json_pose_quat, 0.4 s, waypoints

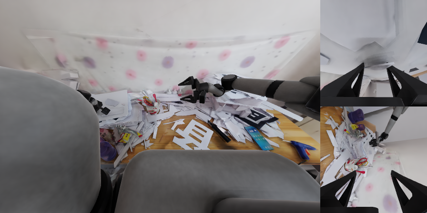R 473 -62 285, 4 96 -27, 16 26 95, 89. L 509 551 71, 15 41 -90, -97 21 -6, 57. Base. Camera 62 58 588, 70 0 -71, 0 -100 1
{"right": {"position": [0.473, -0.062, 0.285], "rotation": [0.032, -0.076, -0.793, -0.604], "gripper": 0.089}, "left": {"position": [0.509, 0.551, 0.071], "rotation": [0.192, -0.617, 0.755, 0.114], "gripper": 0.057}, "base": [0.000, 0.000, 0.000]}

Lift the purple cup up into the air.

{"right": {"position": [0.470, -0.062, 0.281], "rotation": [0.037, -0.078, -0.793, -0.603], "gripper": 0.090}, "left": {"position": [0.509, 0.553, 0.073], "rotation": [0.193, -0.616, 0.755, 0.114], "gripper": 0.071}, "base": [0.000, 0.000, -0.001]}
